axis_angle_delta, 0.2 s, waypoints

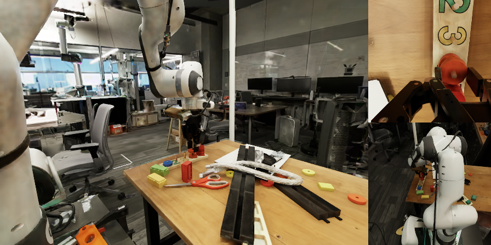R 554 250 52, -2 0 -100, 7 100 0, 36. Camera 76 -304 319, 60 77 -21, 78 -62 -3

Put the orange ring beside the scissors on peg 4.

position: 0.3 0.0 -1.0; rotation: -0.13 -0.99 0.08 1.2; gripper: 0.0
